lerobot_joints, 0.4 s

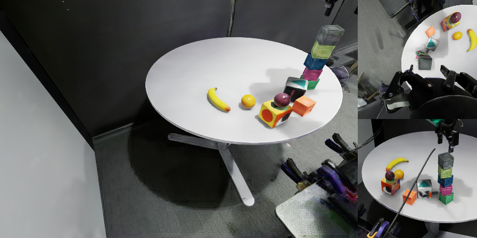R joints -13 7 -12 -113 1 120 7, 528 -245 313, -1 -1 -100, 54 84 -2, 88. Camera 147 537 533, 66 -24 -71, -42 -90 -8
{"j1.pos": -13.0, "j2.pos": 6.6, "j3.pos": -11.9, "j4.pos": -112.7, "j5.pos": 0.7, "j6.pos": 119.7, "j7.pos": 7.2, "grip.pos": 100}

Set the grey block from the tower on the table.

{"j1.pos": -13.4, "j2.pos": 8.9, "j3.pos": -12.0, "j4.pos": -110.9, "j5.pos": 2.3, "j6.pos": 120.1, "j7.pos": 8.1, "grip.pos": 100}
